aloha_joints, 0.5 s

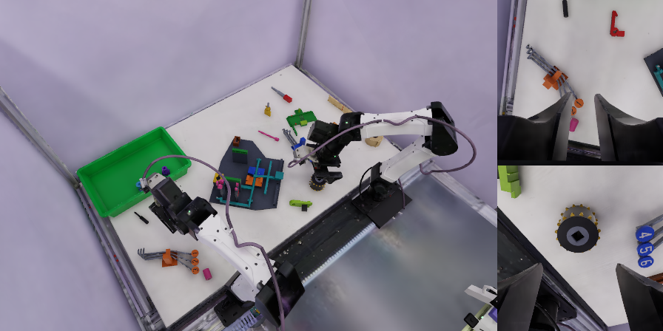R joints 38 70 49 -56 -4 -23, 162 -179 95, 11 20 -97, 87 -49 0, 87. L joints 12 61 62 -48 0 0, 271 364 212, 65 14 -75, 22 -98 0, 29. Camera -167 411 1055, 45 -33 -83, -60 -80 0
[0.206, 1.070, 1.077, -0.842, -0.004, -0.004, 0.33, 0.657, 1.219, 0.857, -0.978, -0.068, -0.394, 1.00]

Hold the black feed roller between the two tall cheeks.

[0.204, 1.070, 1.077, -0.838, -0.006, -0.006, 0.34, 0.669, 1.217, 0.817, -0.923, -0.085, -0.415, 1.00]
